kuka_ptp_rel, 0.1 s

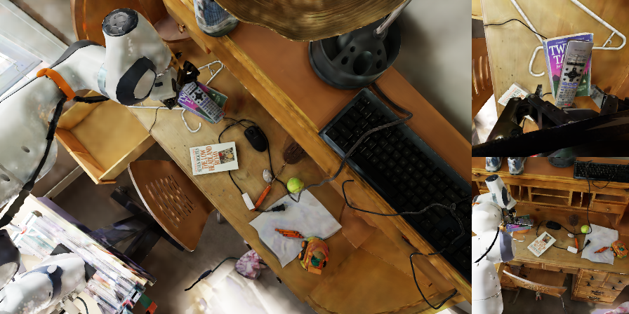R joints 4 43 -2 -76 -11 122 102, 752 -6 339, 4 -17 -98, 100 -6 5, 79. Camera 627 -287 1091, 7 5 -100, 58 -81 0

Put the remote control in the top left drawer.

PTP_REL {A1 -0.09, A2 0.18, A3 0.03, A4 0.30, A5 0.06, A6 -0.07, A7 0.25}
GRIP(79.3)
